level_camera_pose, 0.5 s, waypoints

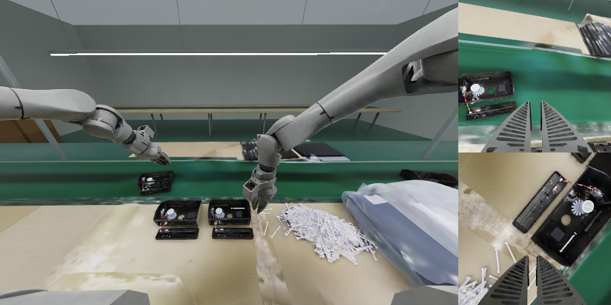R 124 500 411, -3 100 9, -64 -9 76, 14. L -333 368 596, 15 81 57, 98 -17 -3, 19. Base. Camera 595, 0 46 89, 100 0 0
R531625353497600509436491576014 L417592399515581557598483497019 B500500500

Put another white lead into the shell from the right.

R539627347498600502417497556015 L417592399516581557598483498020
